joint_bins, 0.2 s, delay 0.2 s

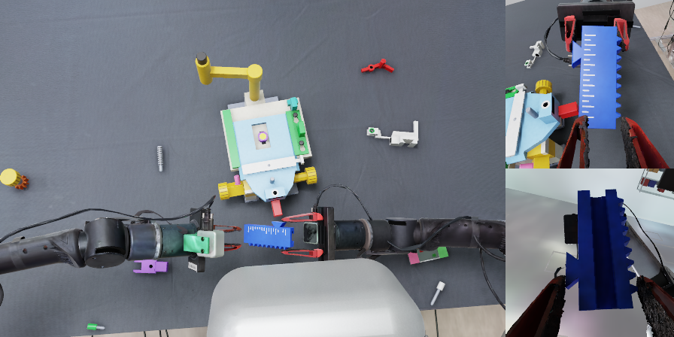R joints -6 129 -53 117 -23 3, 254 -32 214, 5 98 21, -98 10 -19, 49. L joints -16 120 -38 13 25 30, 262 72 211, 0 -89 -46, -97 12 -22, 27. Camera 169 47 1035, 26 -3 -97, -10 -99 0

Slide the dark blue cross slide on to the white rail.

128 128 128 128 128 128 18 129 133 127 133 129 124 136
